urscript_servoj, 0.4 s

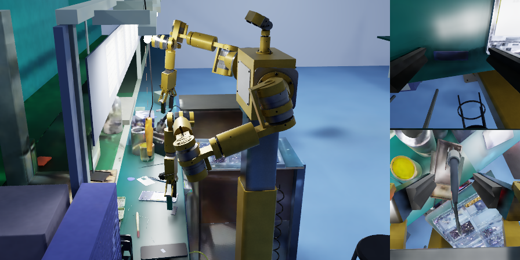R joints 14 44 3 -103 95 111 109, 356 -425 253, 7 -19 -98, -61 -78 11, 59. L joints 20 73 -2 -93 -70 89 -79, 366 197 26, 0 1 -100, -22 -97 -1, 89. Camera 428 1713 912, -10 -93 -34, -99 10 0
servoj([0.2443, 0.7629, 0.0453, -1.8030, 1.6531, 1.9302, 1.9023]) # right
rq_move(91) # right
servoj([0.3539, 1.2824, -0.0336, -1.6147, -1.2289, 1.5527, -1.3722]) # left
rq_move(6) # left

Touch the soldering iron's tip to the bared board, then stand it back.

rq_move(88) # right
servoj([0.3169, 1.4907, 0.0001, -1.2442, -1.2855, 1.4820, -1.2242]) # left
rq_move(0) # left
